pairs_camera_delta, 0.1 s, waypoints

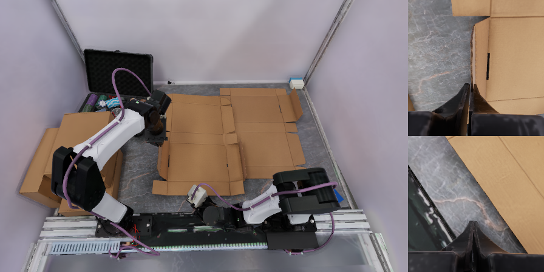R -43 264 834, -73 -21 65, 56 -72 40, 0. L -175 27 843, -4 24 97, 100 -1 4, 1. Camera 866, 1 -54 -84

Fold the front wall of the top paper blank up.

R: position x=-11 y=-9 z=-11 rotation rx=-0.2 ry=-2.6 rz=+4.3 | L: position x=+2 y=-3 z=+1 rotation rx=+0.0 ry=+0.8 rz=-0.2 grip=-1
